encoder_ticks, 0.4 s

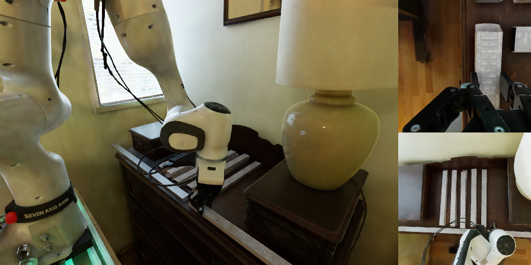R joints -43 15 11 -150 12 160 47, 358 -203 16, 0 14 -99, 100 1 1, 32. Camera 5 -563 463, 64 69 -35, 73 -68 -1
1556,2214,2177,347,2187,3864,2578,32

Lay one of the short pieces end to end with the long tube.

1561,2215,2182,342,2194,3869,2582,0
